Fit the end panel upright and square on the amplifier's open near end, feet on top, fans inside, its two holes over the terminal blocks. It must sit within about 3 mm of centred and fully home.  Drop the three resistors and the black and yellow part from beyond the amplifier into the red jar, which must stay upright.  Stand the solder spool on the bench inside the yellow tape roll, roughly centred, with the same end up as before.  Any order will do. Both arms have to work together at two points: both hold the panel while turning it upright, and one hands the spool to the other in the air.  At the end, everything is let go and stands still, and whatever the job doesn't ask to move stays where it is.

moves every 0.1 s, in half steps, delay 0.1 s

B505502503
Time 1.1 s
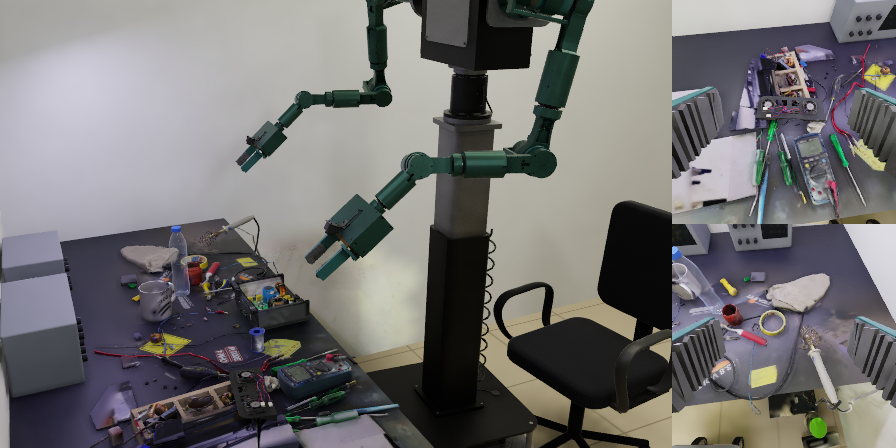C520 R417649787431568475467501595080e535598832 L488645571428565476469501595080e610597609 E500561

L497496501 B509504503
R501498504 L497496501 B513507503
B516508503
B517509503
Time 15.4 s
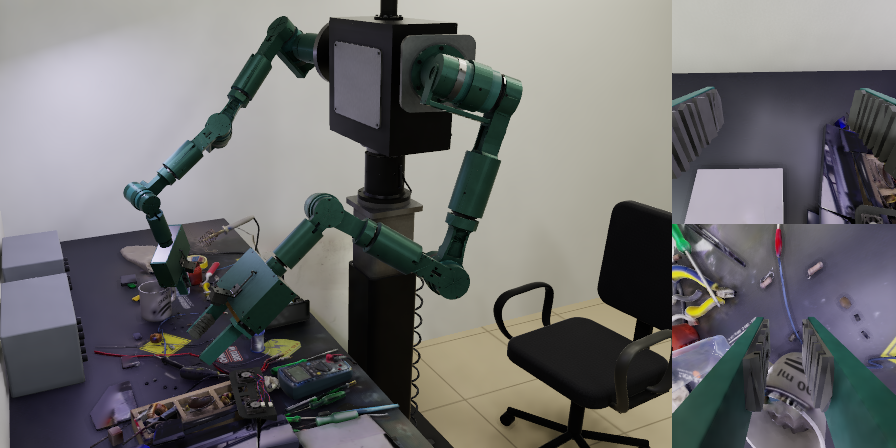C520 R393706670514593535492536407021e420595687 L444645490431565468459501591080e552633533 E500561

R492522507489502513500
R498514508491500509500
R513522511492502507500e581554508
R498524513489504510500 L500504500
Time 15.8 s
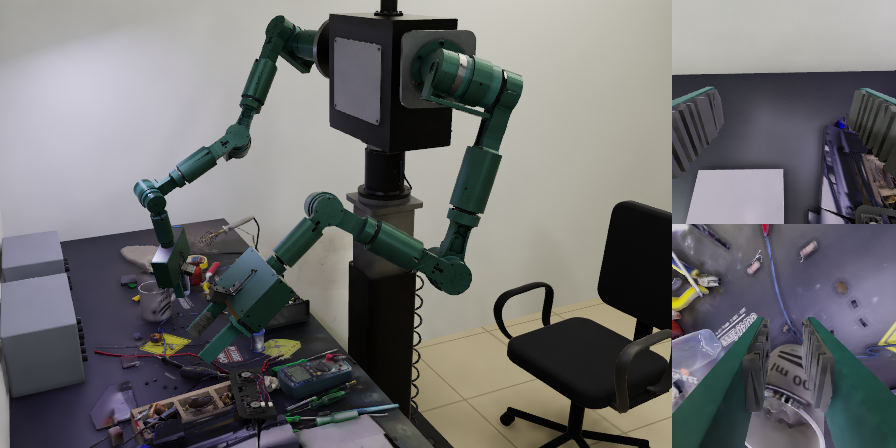C520 R391708670507595529490530405021e432602686 L444644490431565468459501591080e553631533 E500561

R497518510492502507500 L500504500
R499518511494502508500
R494520508490502511500
R497518510491502509500e529534532
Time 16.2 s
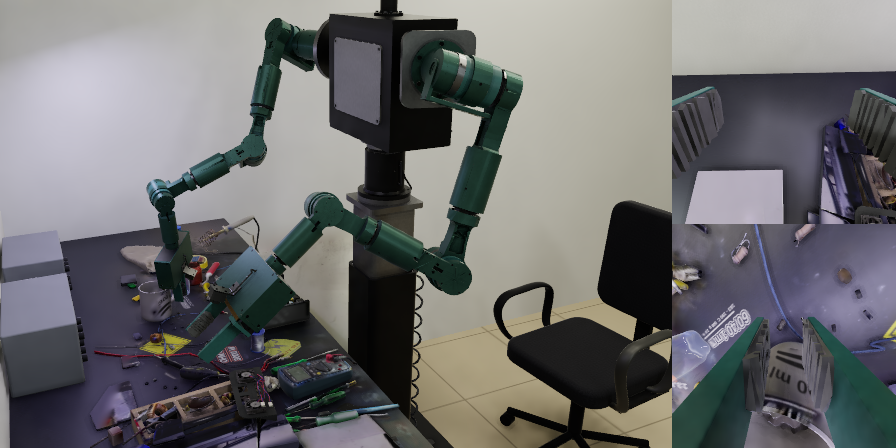C520 R389713672500598521486521403021e443610690 L443644490431565468459501591080e553631533 E500561

R500518509494502508500e521536539
R494518513494502508500
R495516511495502506500
R496512509495502506500
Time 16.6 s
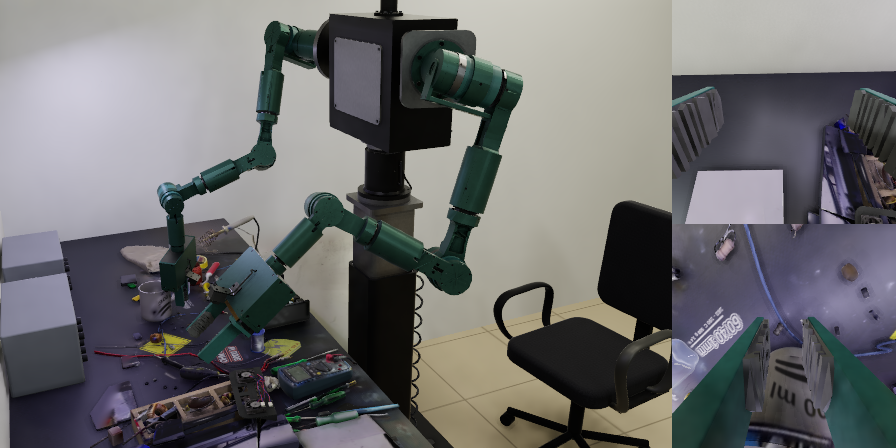C520 R389717673495599515484514402021e448616696 L444644490431565468459501591080e553631533 E500561

R496510509495500506500e511524537
R497512510495500506500e506526543
R496512513497502505500
R496508509498502504500
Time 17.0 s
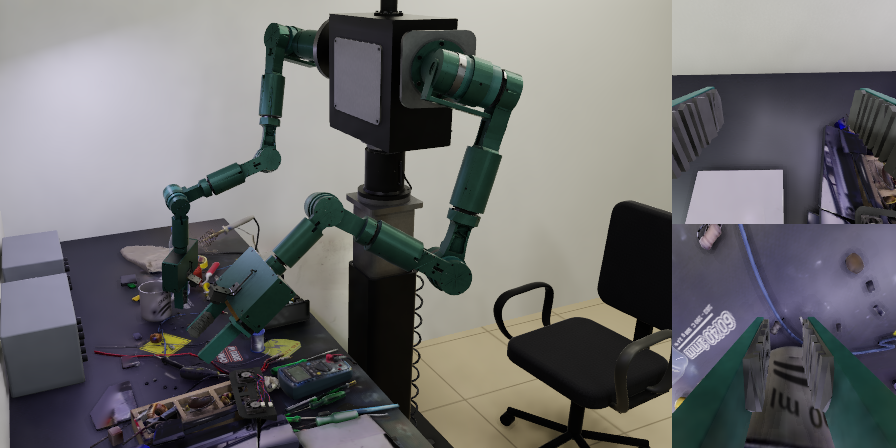C520 R389719674490599511484510402021e451621701 L444644490431565468459501591080e553631533 E500561

R497508507496502505500
R497508507496502505500e502516532
R498506508e494512530
R496506509499500502500
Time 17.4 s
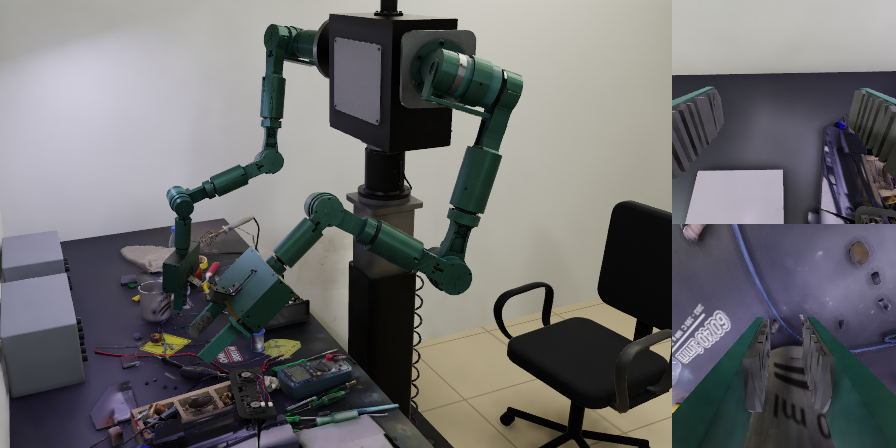C520 R388721674487599508482505402021e452623705 L444644490431565468459501591080e553631533 E500561

R495506506497500505500
R496508509497502505500
R496508509497502505500
R497508507496502505500e500510527
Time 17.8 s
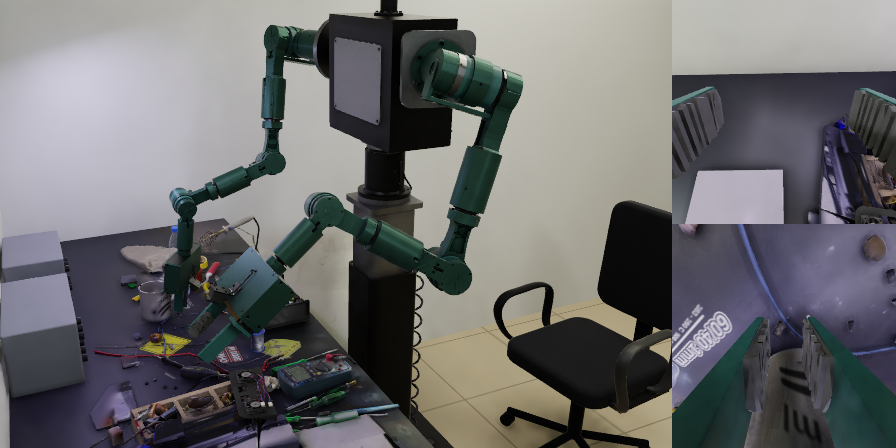C520 R387722675484599506482503402021e453625708 L444644490431565468459501591080e553631533 E500561

R497508507e497512530
R494506508498500504500
R494502508
R499502506
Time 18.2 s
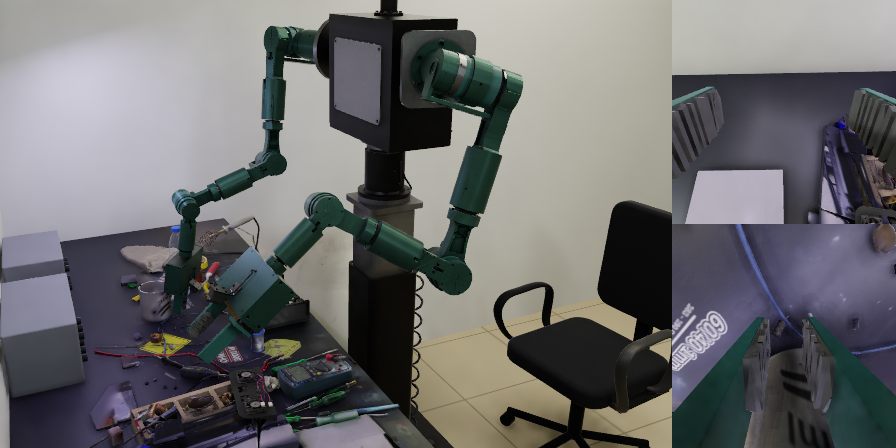C520 R387724675482598503482500402021e453626712 L444644490431565468459501591080e553631533 E500561

R500500504
R498498504
R497500505
R497500505
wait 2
R496500503
R496502505
R497504505
R498504504
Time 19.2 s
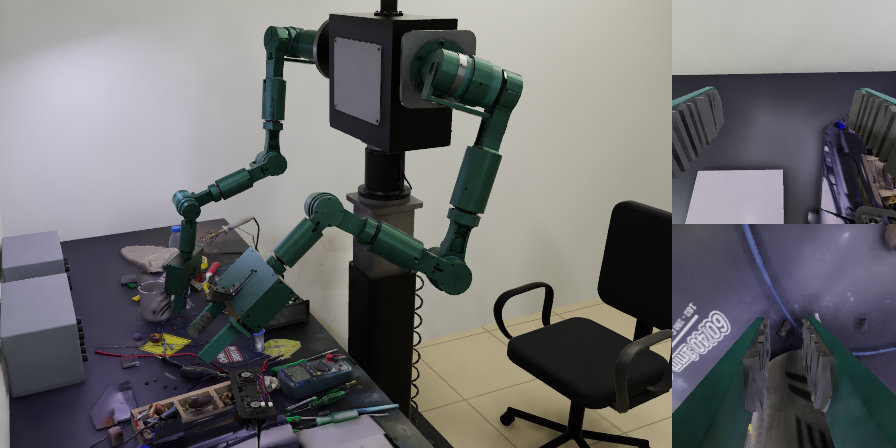C520 R386725676482598504482500402021e453627713 L444644490431565468459501591080e553631533 E500561

R499504502
R499504502e490502511
R499504502e489502513
hold
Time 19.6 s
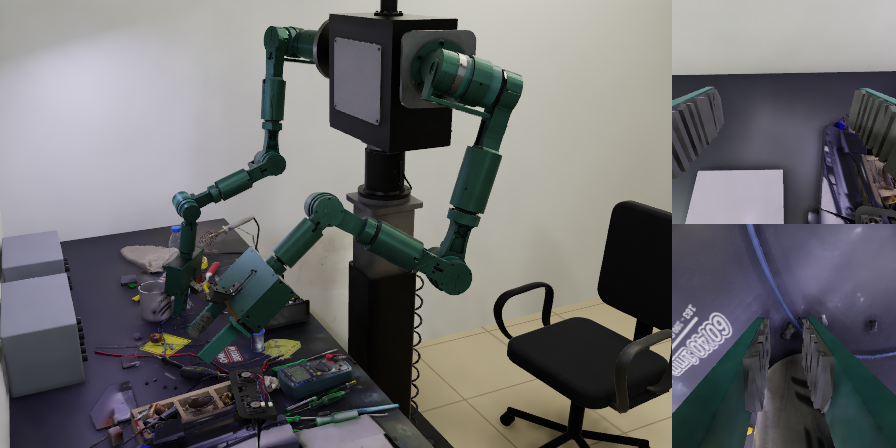C520 R386726677482598504481500402021e452627714 L444644490431565468459501591080e553631533 E500561

R500502500
R500504500
R500504500
R500500500
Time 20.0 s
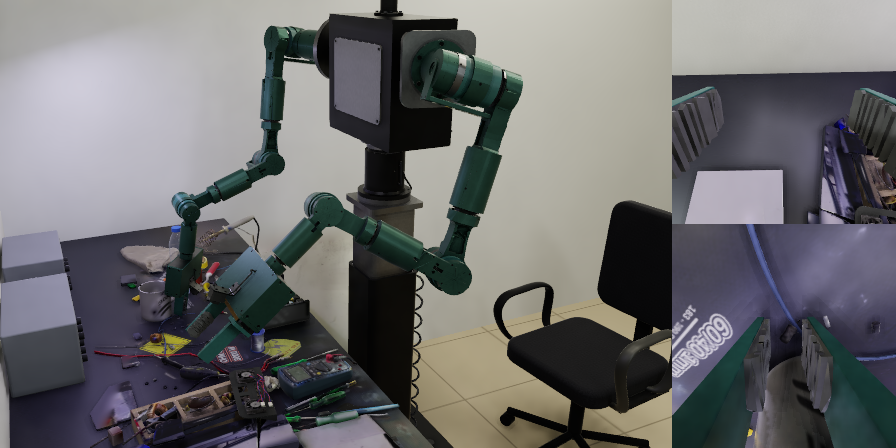C520 R386726677482598504481501402020e451627714 L443644491431565468459501591080e553631533 E500561

R500500500
R502500501
R500496500
hold
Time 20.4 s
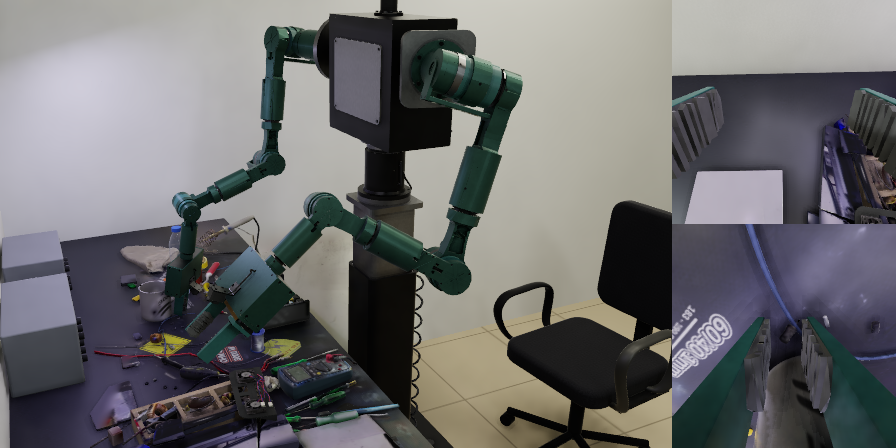C520 R386726677481598504481500402020e452627715 L443644491431565468459501591080e553631533 E500561

hold
hold
R500500500501500498480
R500500500501500498480
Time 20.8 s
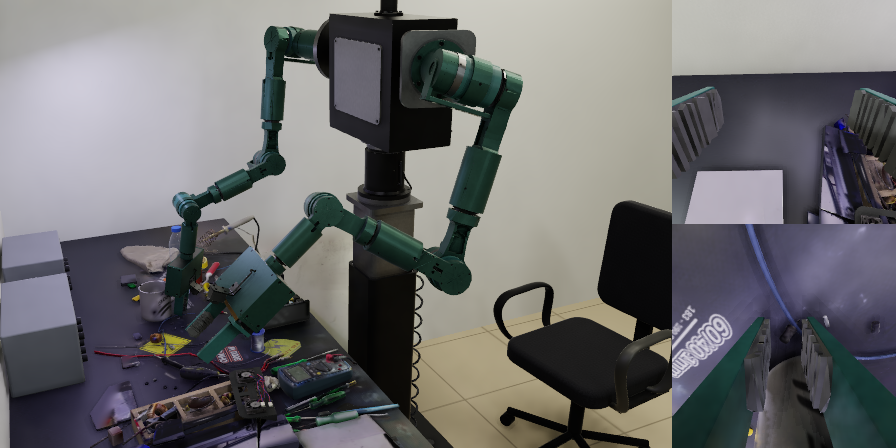C520 R386726677481598503481500402015e452627715 L443644491431565468459501591080e553631533 E500561

R498498499500500500490
R500498500500500500495
R500500500500500500495
R500500500500500500495
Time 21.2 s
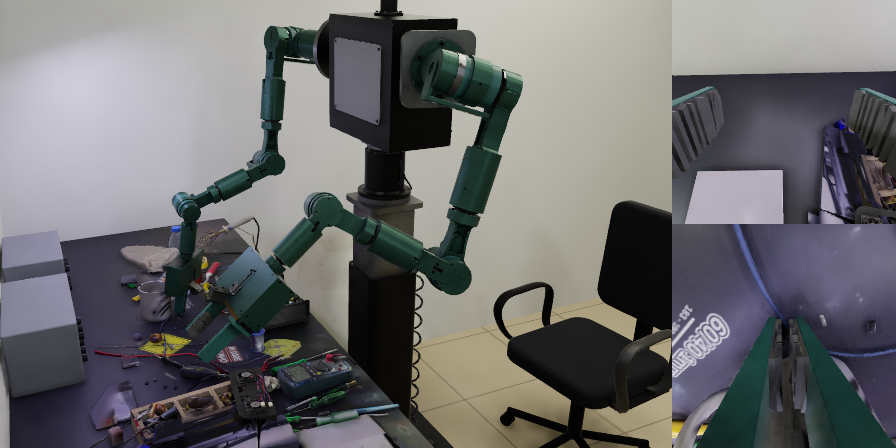C520 R386726677482598503481500402006e452627715 L443644491431565468459501591080e553631533 E500561

R504478497
R508458497
R514432502
R521416508499504497495
R525420532496514494495e524514534
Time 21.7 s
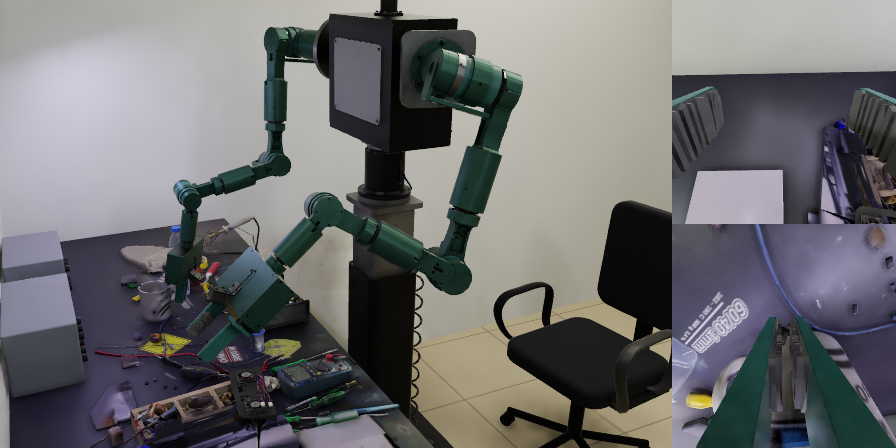C520 R388715678482598504480500402006e456628716 L443644490431565468459501591080e553631533 E500561

R527428555493524492495e518516546
R527434568494526490495
R527434569494528490495
R524434569492528489495
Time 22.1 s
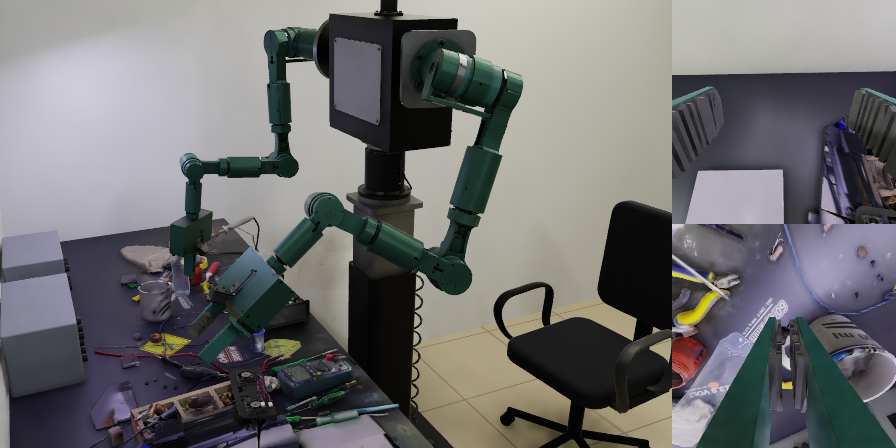C520 R394699688488599502465497407006e461631723 L444644490431565468459501591080e553631533 E500561

R525434568492528489495e501508534
R524434569494528490495e497508534
R523434571494528490495
R524434569492528489495
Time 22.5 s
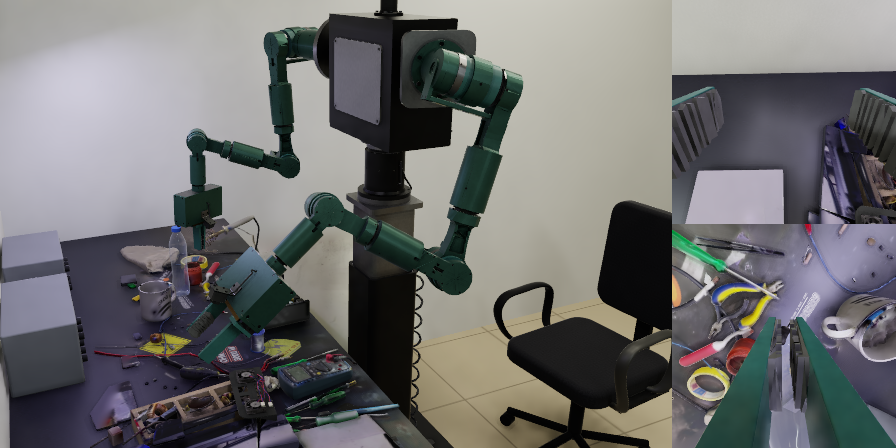C520 R399685703496600498445496416006e462633729 L444644490431565468459501591080e553631533 E500561

R524434569492528489495
R518446555495522493495
R512460539495516496495
R507482519499510497495
